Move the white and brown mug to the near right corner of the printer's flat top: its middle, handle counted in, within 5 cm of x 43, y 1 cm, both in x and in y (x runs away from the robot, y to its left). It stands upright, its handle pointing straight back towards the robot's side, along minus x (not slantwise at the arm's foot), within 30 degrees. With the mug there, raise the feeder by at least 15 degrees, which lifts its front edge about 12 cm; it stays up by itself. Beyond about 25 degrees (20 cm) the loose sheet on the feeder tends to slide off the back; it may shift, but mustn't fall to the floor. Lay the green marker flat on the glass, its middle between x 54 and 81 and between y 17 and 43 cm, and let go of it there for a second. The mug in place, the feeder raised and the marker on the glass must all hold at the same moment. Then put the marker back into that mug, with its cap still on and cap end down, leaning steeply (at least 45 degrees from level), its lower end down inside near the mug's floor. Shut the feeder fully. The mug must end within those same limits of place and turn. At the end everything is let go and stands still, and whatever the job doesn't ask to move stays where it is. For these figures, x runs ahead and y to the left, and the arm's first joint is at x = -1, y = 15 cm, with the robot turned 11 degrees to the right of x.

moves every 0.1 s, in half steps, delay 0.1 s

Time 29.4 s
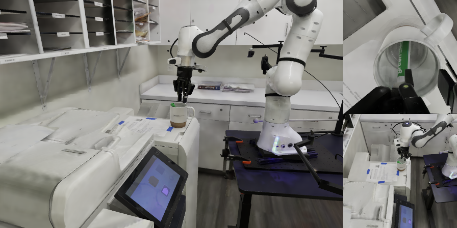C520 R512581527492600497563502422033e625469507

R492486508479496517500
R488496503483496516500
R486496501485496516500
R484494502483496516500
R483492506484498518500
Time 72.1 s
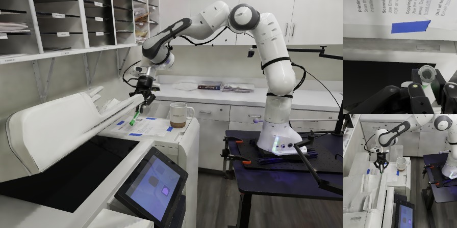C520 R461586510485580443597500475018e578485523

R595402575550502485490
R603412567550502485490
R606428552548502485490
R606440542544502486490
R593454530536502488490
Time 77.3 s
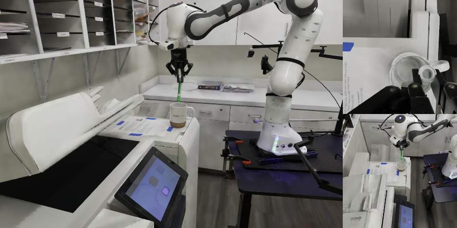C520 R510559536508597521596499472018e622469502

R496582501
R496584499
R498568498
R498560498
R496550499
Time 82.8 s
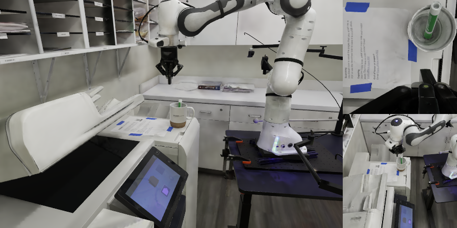C520 R497556519501599514596502472000e615469503

R424474415479502499500
R433482429481502498500
R430486425483502498500
R427490422483502498500
R421488411483502498500
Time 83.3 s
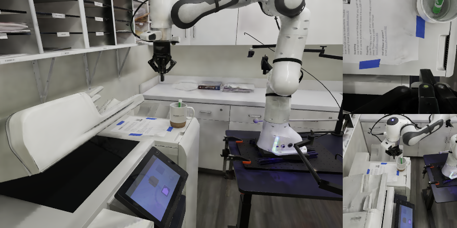C520 R488550508500600508596503473000e608470504

R432494425485502497500
R430498424487502495500
R427502420487502495500
R419504412487500497500
R430508427489500496500
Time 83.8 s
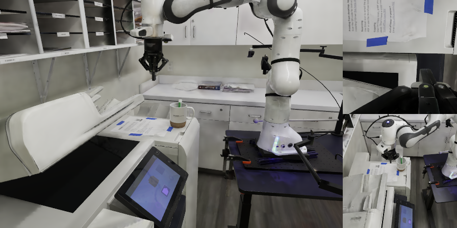C520 R480547497499600505596502472000e601472505

R429512428491500496500
R426514426495502495500
R419514420497502495500
R430516434
R427526432
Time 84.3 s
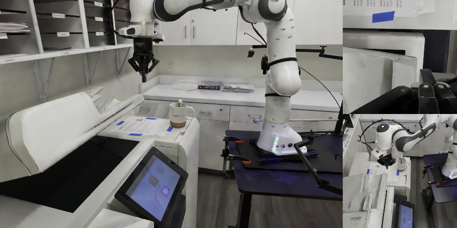C520 R470546483499600501596502472000e589476505

R425536433
R434536443
R447544456
R461552472
R474556483
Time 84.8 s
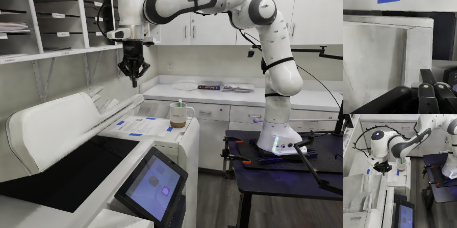C520 R463549474499600501596501473000e580481503

R479558488
R485570487
R493584485
R504600483
R515612482
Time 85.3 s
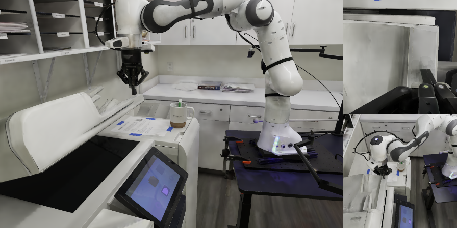C520 R462558472501600500596499472000e577483503

R515596486
R524600488
R528604490
R525588492
R525594492
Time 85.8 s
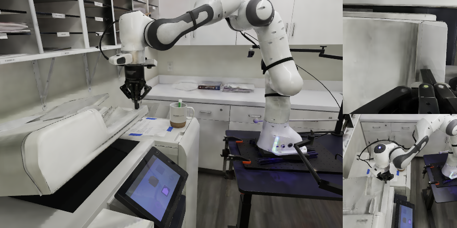C520 R464572470501600500596499472000e578483503

R523600495
R520586496
R518590496
R516590497
R514590497
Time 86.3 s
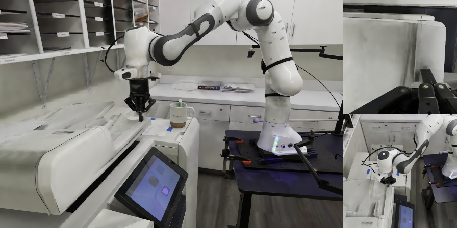C520 R468584469501600500596499473000e578483503

R508576498
R504570499
R500566500
R498564500
R498562500
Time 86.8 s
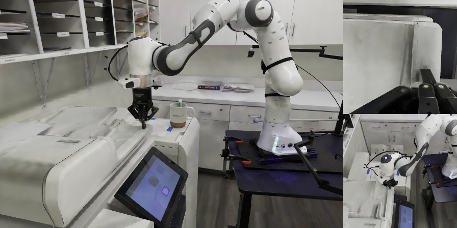C520 R470592468501600500596500473000e577483503

R498558500
R498556500
R496554501
R496554501
R496550499
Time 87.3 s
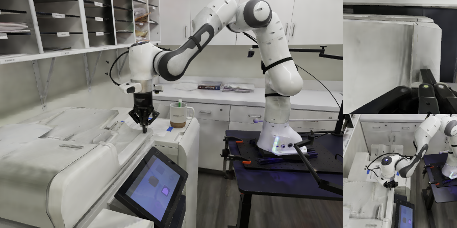C520 R471597468501600500596499473000e576484504

R496546499
R494540499
R494536501
R494534501
R494534501
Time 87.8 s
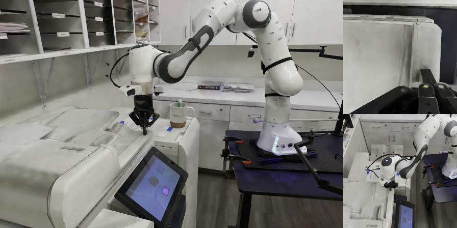C520 R471599468501600500596499473000e575485504

R494534501
R494530499
R493522497
R495512497
R495512497
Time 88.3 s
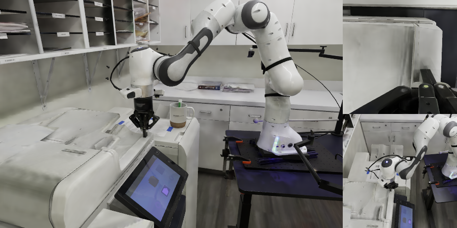C520 R471601469501600501596499472000e574485503

R495482497
R495454497
R503412495498500500540
R513374493500500500540
R530344489500500498540
R543332482497500497540
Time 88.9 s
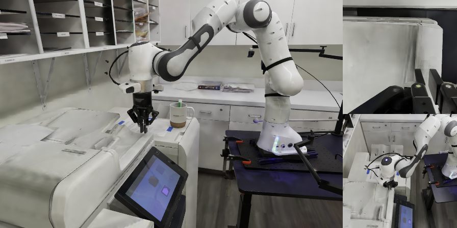C520 R470594469499600502596501472017e576484503

R541370481495500497540
R533416482495498497540
R526458486495498495540
R522484487492498494536
R520492487492498494526
